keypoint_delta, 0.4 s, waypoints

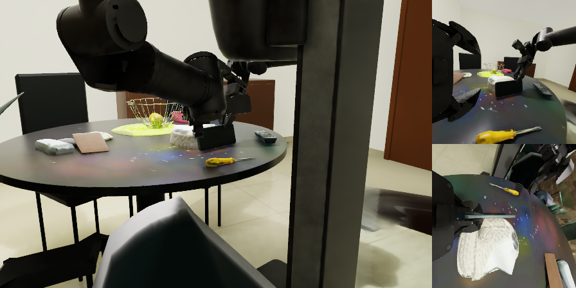R 30 223 1226, -25 83 -51, -66 24 71, 11. L -70 147 1027, -15 19 97, 11 98 -18, 92. Camera 296, 0 23 97, 100 0 0

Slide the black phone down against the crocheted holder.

R498502501509497490491503509 L499499499501501500500501499
